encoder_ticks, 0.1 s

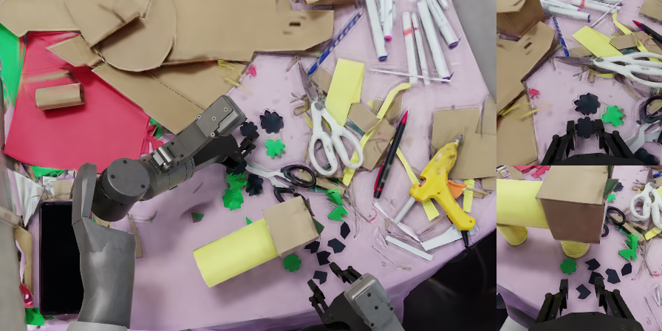R joints -59 16 -21 -120 -7 6 -6, 194 -77 54, 75 34 -57, 41 -91 0, 34. L joints -10 10 21 -79 14 19 -52, 447 -15 35, 33 -75 -57, -92 -40 0, 26. Camera 172 45 1039, 21 -5 -98, -22 -97 0
1381,2236,1804,687,1965,2117,1980,34,1935,2157,2282,1149,2212,2260,1455,26

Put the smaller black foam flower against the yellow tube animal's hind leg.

1381,2236,1804,687,1965,2117,1980,34,1991,2168,2247,1071,2203,2303,1485,19
